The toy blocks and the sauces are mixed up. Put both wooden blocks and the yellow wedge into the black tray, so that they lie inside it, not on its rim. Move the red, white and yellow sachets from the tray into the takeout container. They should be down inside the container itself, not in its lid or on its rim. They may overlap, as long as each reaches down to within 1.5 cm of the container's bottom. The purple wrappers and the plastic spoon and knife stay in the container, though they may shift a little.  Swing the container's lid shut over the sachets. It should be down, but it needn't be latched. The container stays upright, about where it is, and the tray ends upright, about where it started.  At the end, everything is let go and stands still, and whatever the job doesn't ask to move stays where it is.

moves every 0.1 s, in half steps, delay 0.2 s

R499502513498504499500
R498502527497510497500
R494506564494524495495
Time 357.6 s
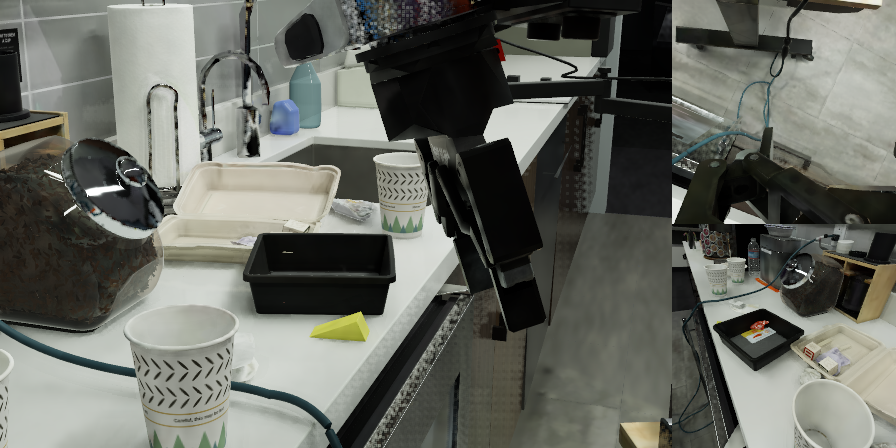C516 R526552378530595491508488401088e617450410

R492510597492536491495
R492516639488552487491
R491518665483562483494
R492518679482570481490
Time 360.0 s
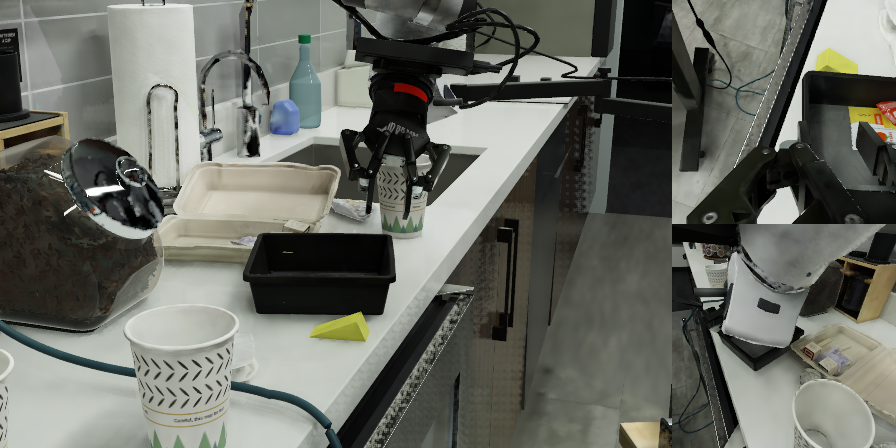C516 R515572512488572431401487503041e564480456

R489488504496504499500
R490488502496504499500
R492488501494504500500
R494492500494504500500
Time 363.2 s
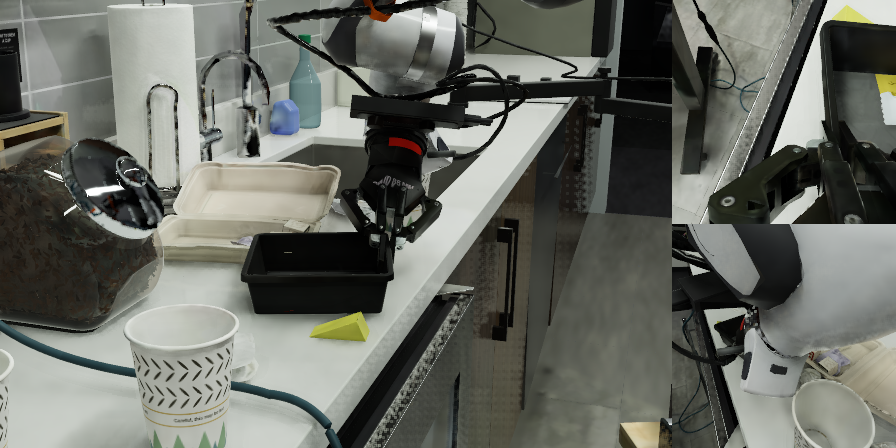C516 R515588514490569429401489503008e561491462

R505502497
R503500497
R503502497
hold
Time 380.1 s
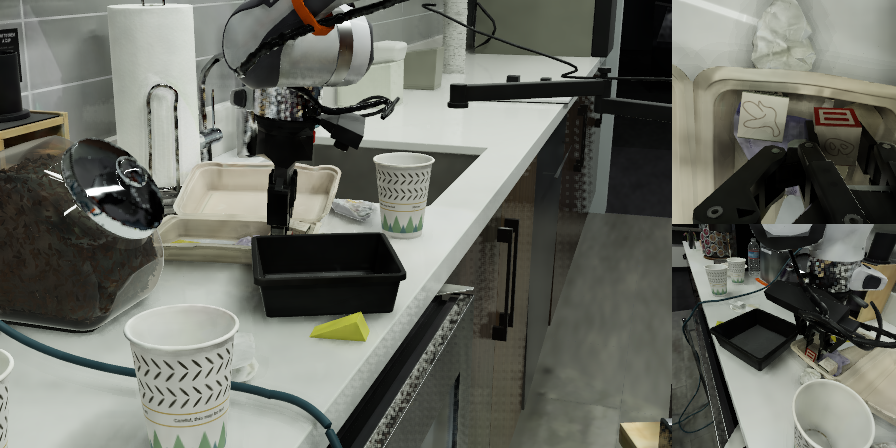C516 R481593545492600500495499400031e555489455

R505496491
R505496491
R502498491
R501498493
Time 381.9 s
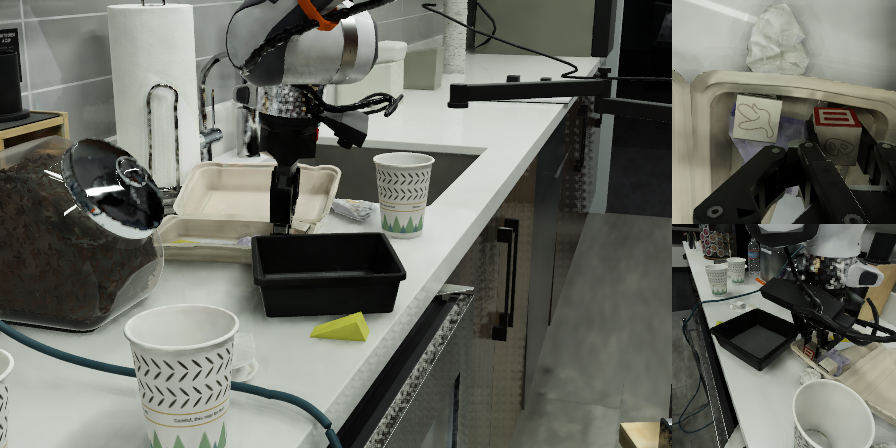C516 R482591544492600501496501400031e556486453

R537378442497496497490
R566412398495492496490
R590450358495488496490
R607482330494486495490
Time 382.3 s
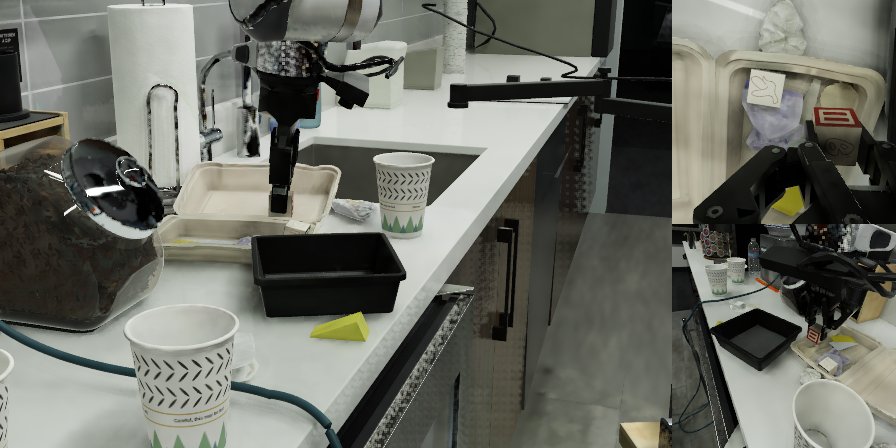C516 R482577543490600502498502400031e560479450

R614496321497484497490
R616510325498484499490
R614520334498484499490
R591552375499488502490
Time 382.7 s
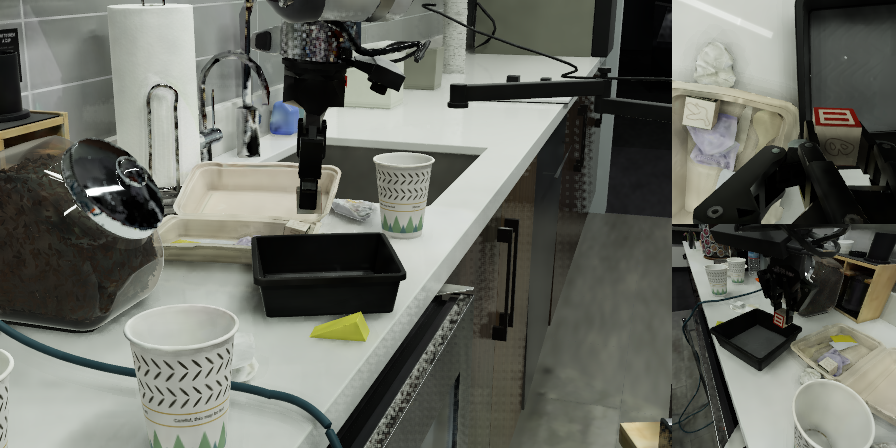C516 R493573523493600500504500400031e570465439

R565582416499492502490
R540592458
R522592484
R505572497
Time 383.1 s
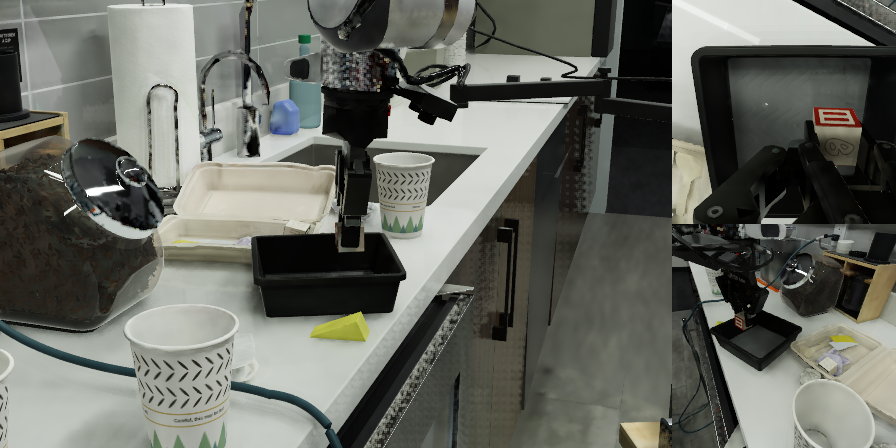C516 R505581505494600499510500400031e580457431

R495554503
R492532506
R491516508
R491506508498502506516
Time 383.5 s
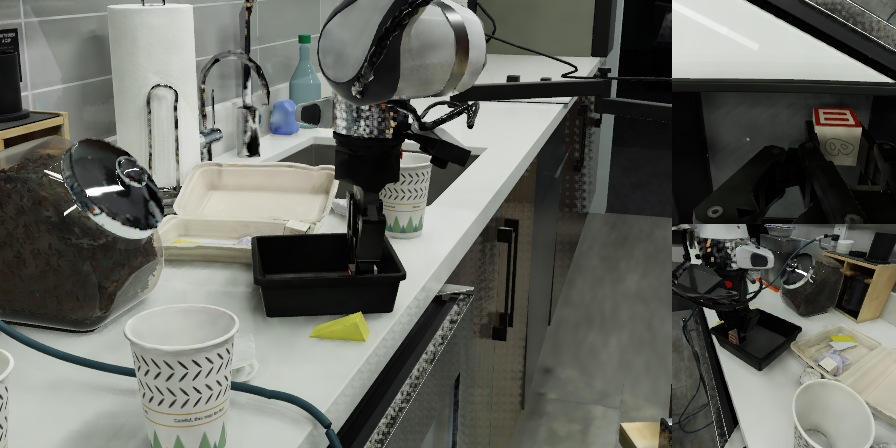C516 R508592503496600500511501401031e577459432

R491500508498502506516
R492500506498502506517
R492500506499502504509
R495500506
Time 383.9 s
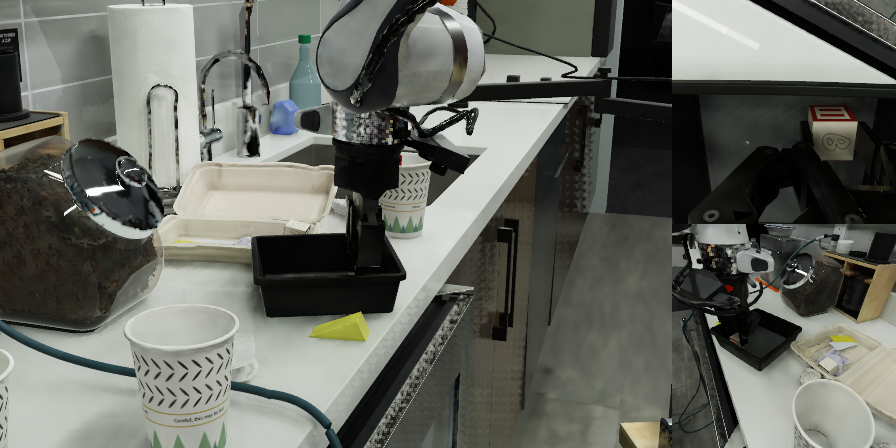C516 R507593504495600500511501401042e576459433

R498502506
R498502506
R500502506
R499502504
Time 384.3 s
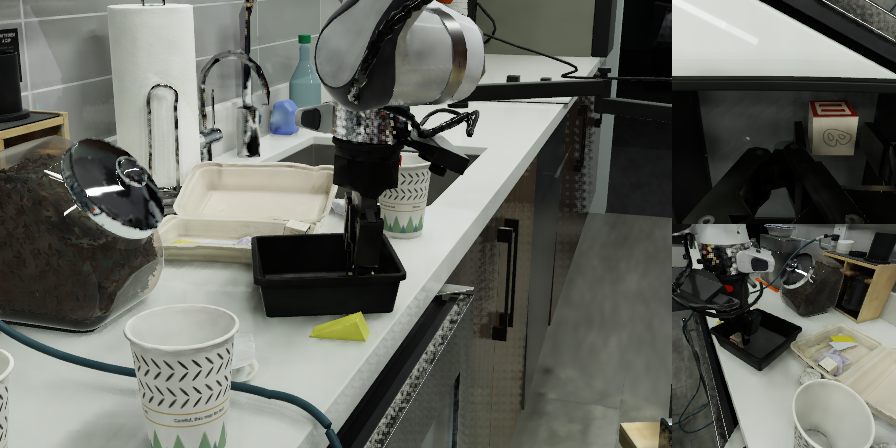C516 R507593504493600500510500401047e576459433

hold
hold
hold
hold
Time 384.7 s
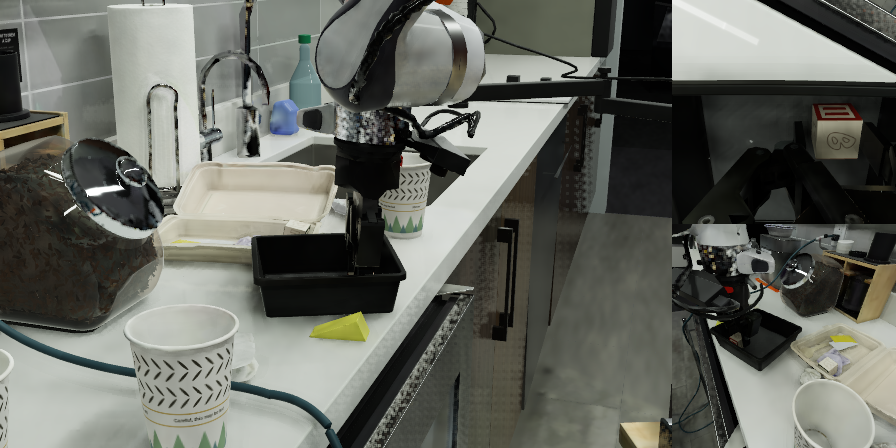C516 R507593504493600500510500401047e576460433

hold
hold
R503488500
R501476498
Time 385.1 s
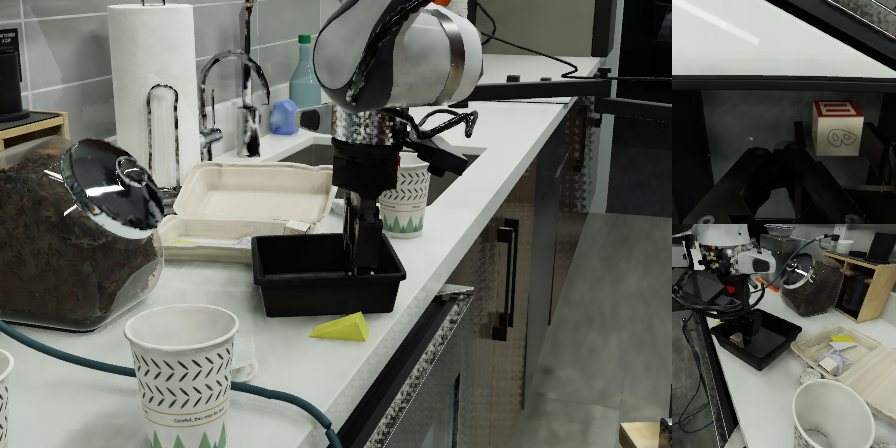C516 R506593505493600500511501401047e576460433

R501442498
R504410495
R497388519497504500500
R494376543497508500500
R482408588499516502500
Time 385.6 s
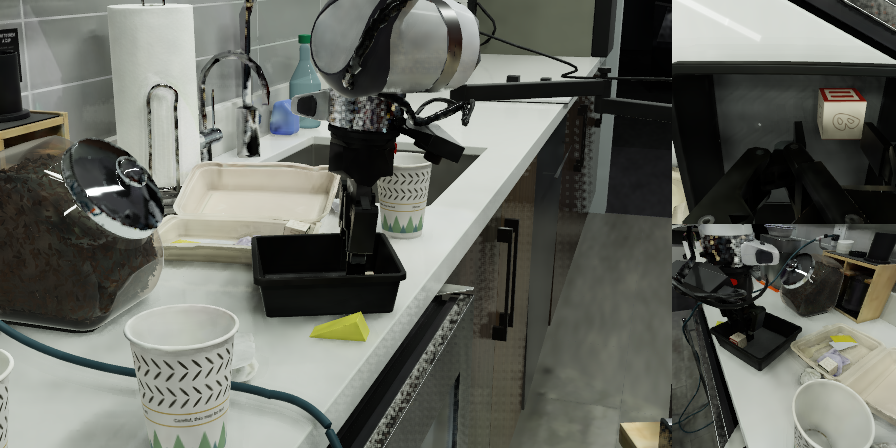C516 R504587506492600500511501401047e577459432

R471446621499522502500
R461482644499528502500
R449508658497530503500
R441520664496530502500
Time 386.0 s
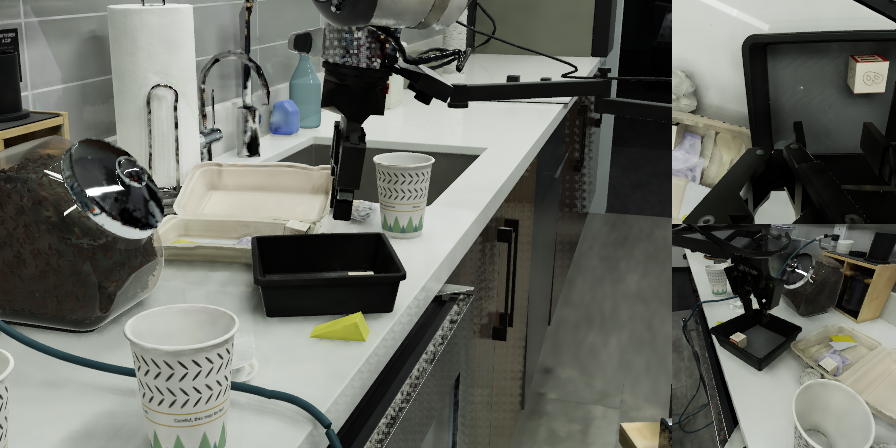C516 R501572518488599501505502400047e578459433

R436522667496530502500
R439518654495528503500
R444514640496526505500
R456512605495520503500
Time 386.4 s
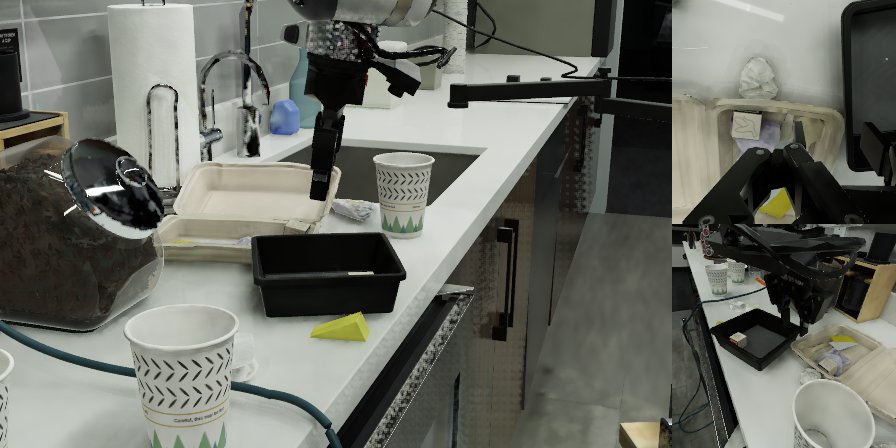C516 R494573540485599503492502400047e568469444

R467508577496516502500
R477504544494512500500
R487502524494508500500
R494500510494508500500
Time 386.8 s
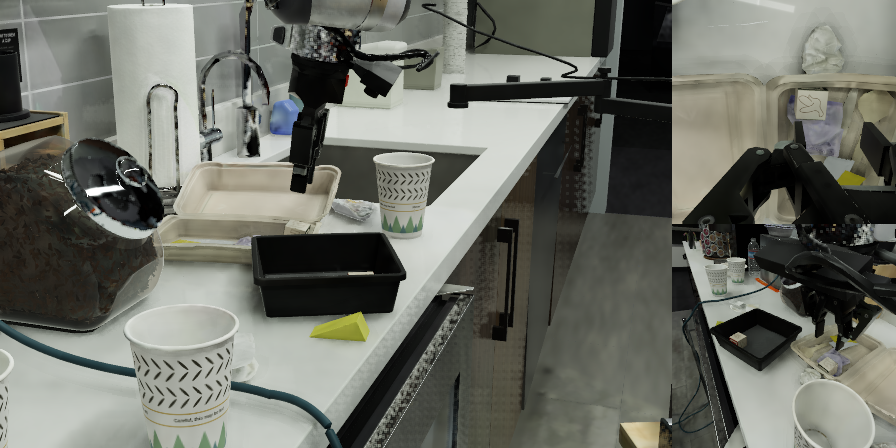C516 R488574555483598505484503401047e561480453

R500500503494506500500
R504500501494506500500
R506500500493506499500
R506500500494506500500
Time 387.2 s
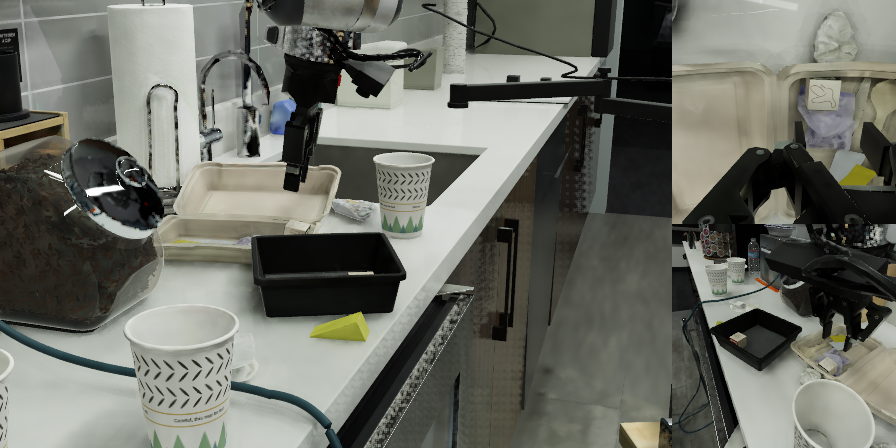C516 R486574557483598505483503401047e560483455

R504500501
hold
hold
hold
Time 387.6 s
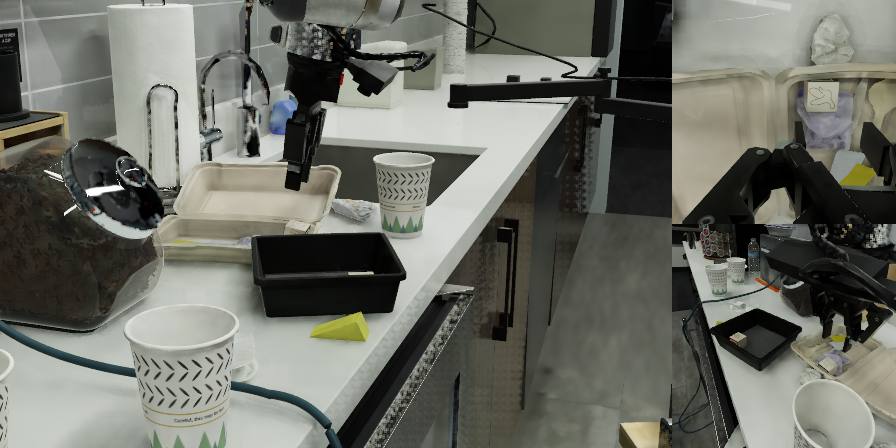C516 R487574558483598503481500402047e561484456

hold
hold
hold
hold
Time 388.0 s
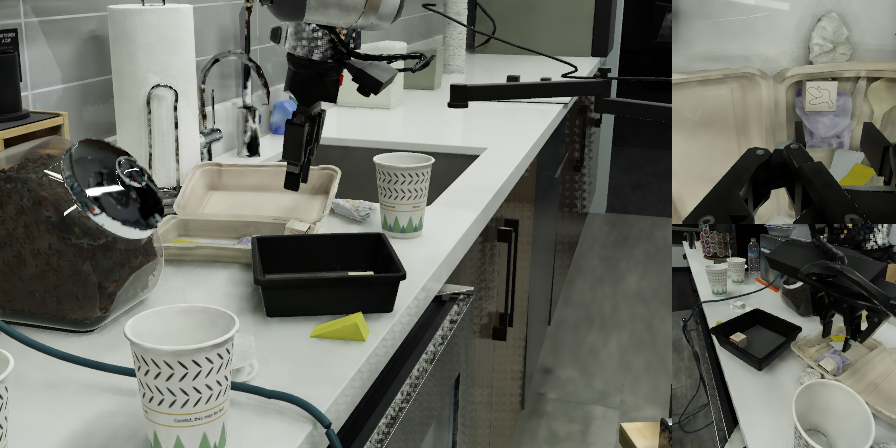C516 R486575557483598503480500402047e561484457

R500512500
R498524499
R493554499
R489578498
R487590502
R490590502
R493574505
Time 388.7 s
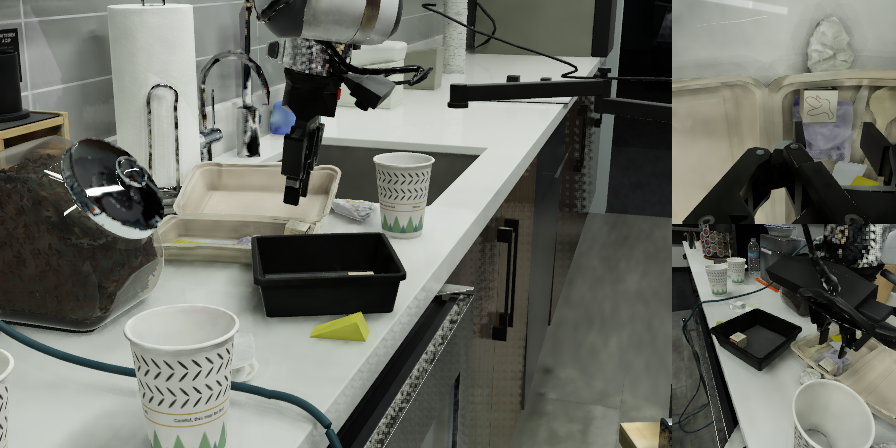C516 R486581557484599502481499402047e560486457

R496556505
R497530503
R497512503
R497498503502500507460
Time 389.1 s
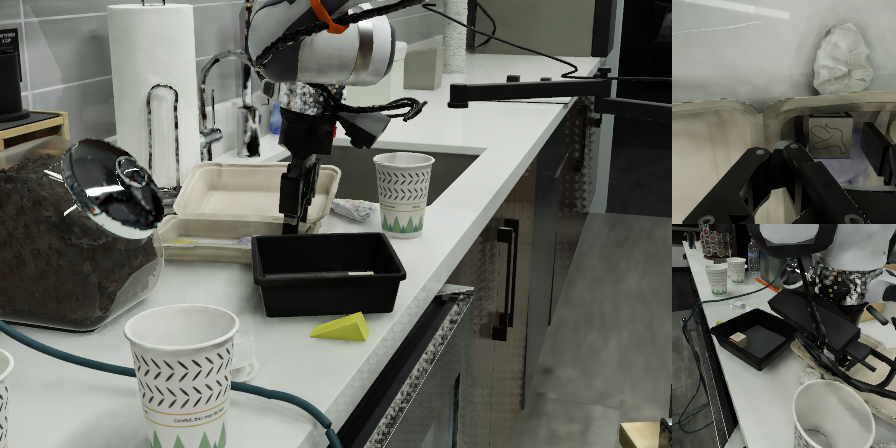C516 R485593557486599503481500402047e557491459

R496492502502500507460
R496492502500500506460
R497492497500500506466
R497494497500500506470
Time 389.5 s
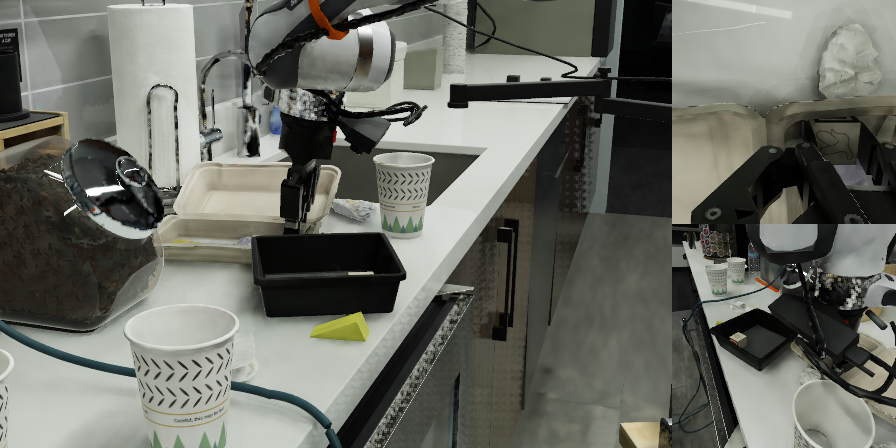C516 R485594557486599503481501402032e557492459

R497494497500500506470
R497494497499500504470
R498494496
R498494496
R498494496
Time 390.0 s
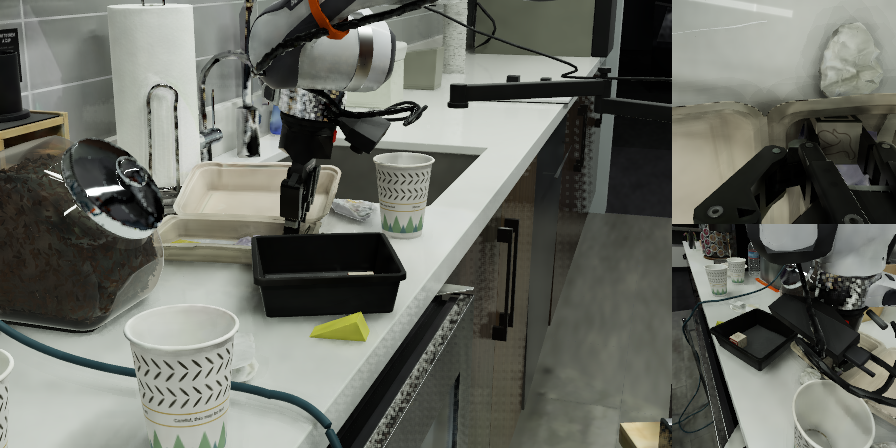C516 R485594558485599504480501402030e557492459

R501496496
R501498496
R504500495
R504502495
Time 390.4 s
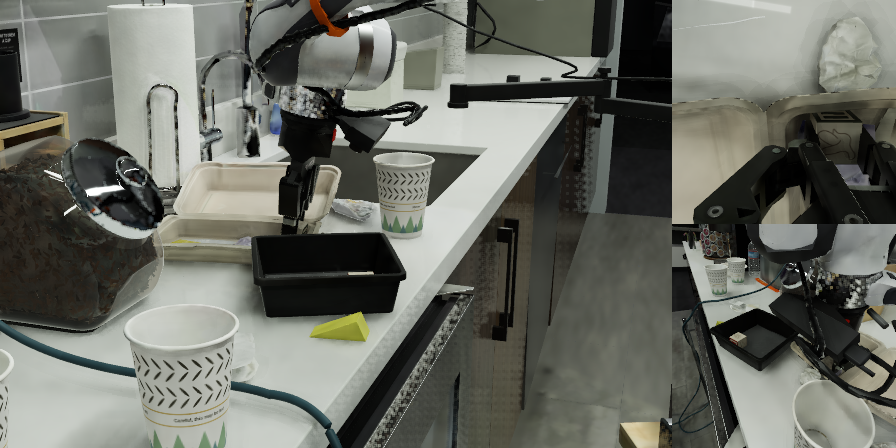C516 R484593558484599503480500402030e557491459

R503502497
hold
hold
hold
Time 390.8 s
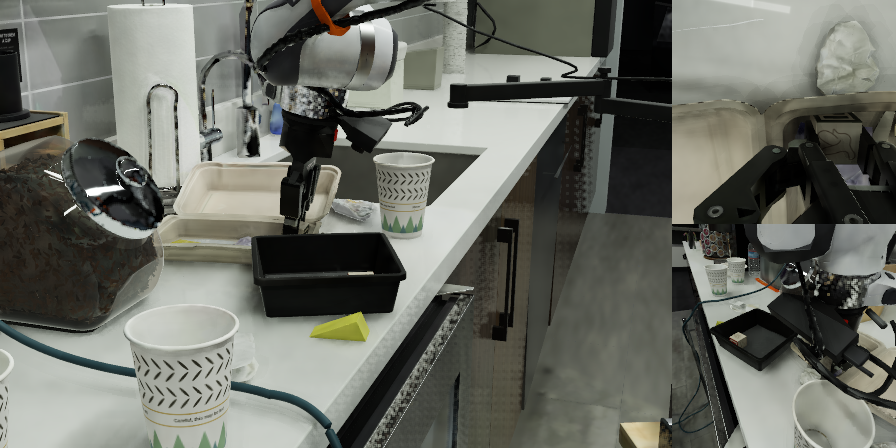C516 R485593557484599503481500402030e557491459

R500488500
R500476500
R500442500
R501412498
R515390473498494496490
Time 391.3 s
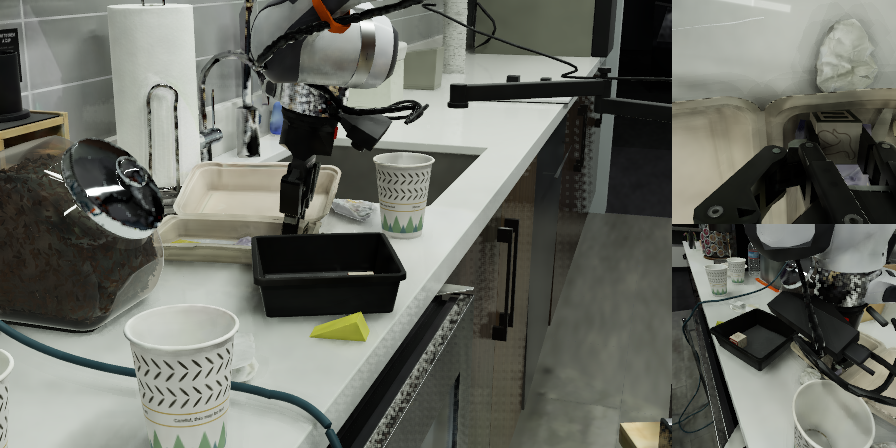C516 R485591557483598504481500402030e558490459

R532378451498490493490
R559412408498480487490
R581450371499474483490
R597484343500468479490
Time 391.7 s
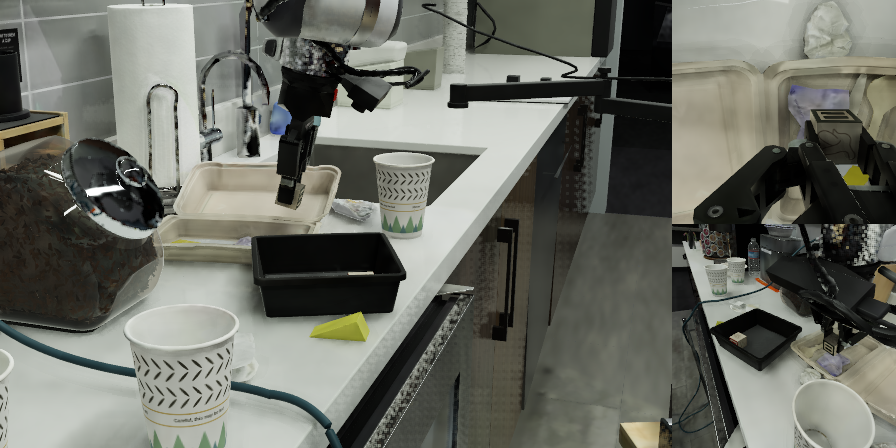C516 R484577555480598503484500401030e561483455

R605500332500466479490
R606516340503468481490
R602526350503470484490
R581558398505478488490
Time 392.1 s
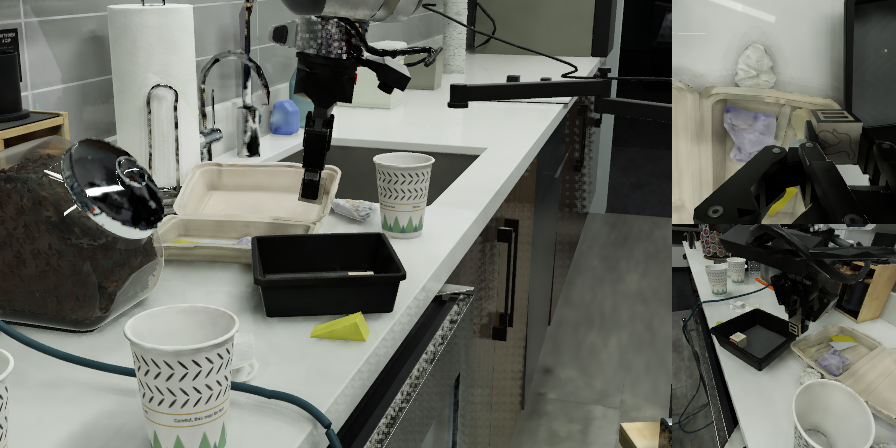C516 R493573534487599499499499400030e569469444

R560586441505486491490
R538592480505494494490
R523590504505498494490
R507568517505500497490
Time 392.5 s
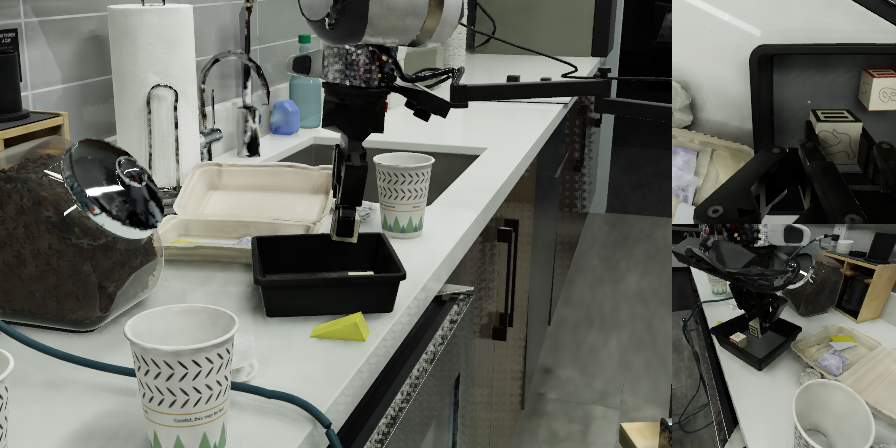C516 R503581517491600497510498401030e575461436

R496552520
R492530522
R490516523
R490506523503502500517
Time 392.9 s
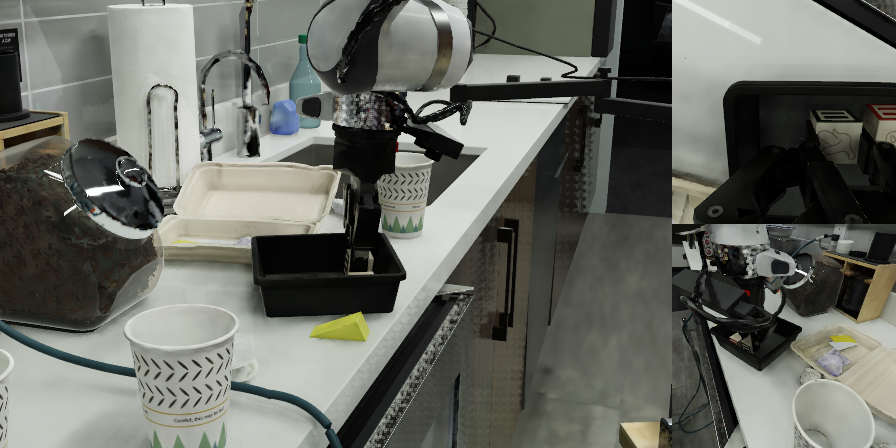C516 R506592515493600498512499401030e573463437

R492502522501502498517
R492502522501502498517
R492502522501502498510
R492502522
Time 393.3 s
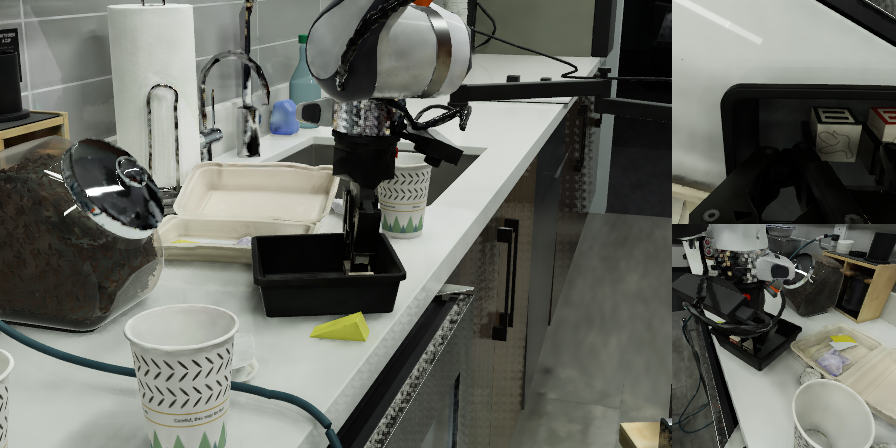C516 R506593515493600499512499401042e572463438

R493502520
R497504516
R501502508
hold
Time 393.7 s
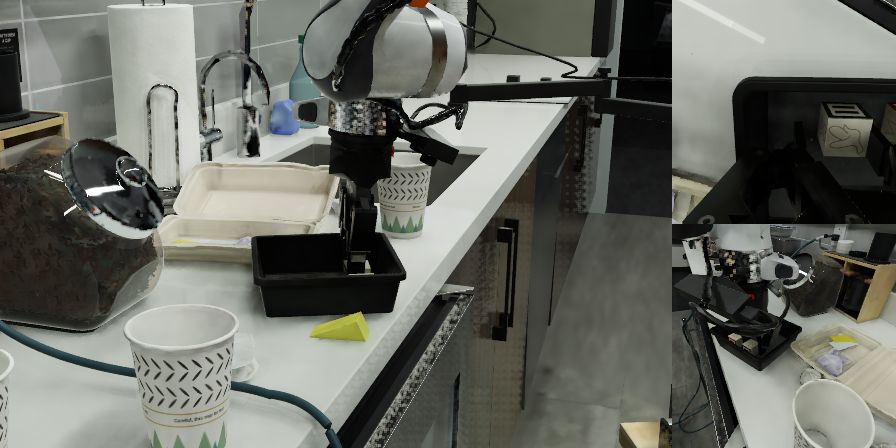C516 R505593517493600500512500401047e571464439

R503498497
R502496494
R501496493
R500496494
